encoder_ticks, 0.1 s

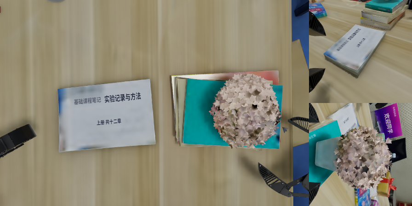R joints 34 -25 -16 -145 -15 31 51, 328 -148 145, 53 78 -34, 82 -57 -1, 94. L joints 32 62 33 -106 -26 -60 -43, 328 318 117, 35 -61 -71, -36 62 -70, 59. Camera 413 51 1016, -2 1 -100, 0 -100 -1
2432,1762,1866,398,1875,2401,2628,94,2415,2758,2426,846,1757,1363,1556,59

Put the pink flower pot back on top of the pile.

2483,1773,1758,356,1829,2409,2673,94,2415,2758,2426,846,1757,1363,1556,60
